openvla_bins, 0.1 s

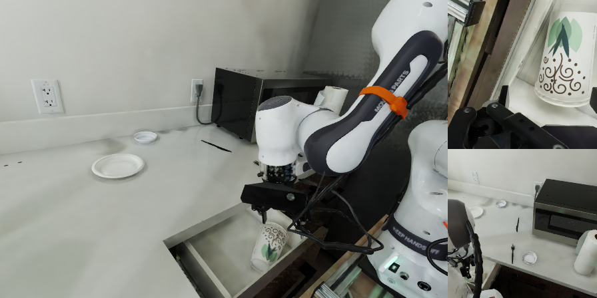R 157 209 590, 17 89 42, -88 -6 47, 88. Camera 396, 11 -90 -42

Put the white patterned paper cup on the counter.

126 131 129 129 128 127 254
